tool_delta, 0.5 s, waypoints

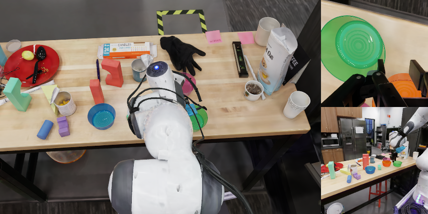R 63 1038 581, 22 97 5, -94 22 -25, 38. Camera 1128, 0 86 52, 100 0 0

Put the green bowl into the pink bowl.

R498488544502500502501
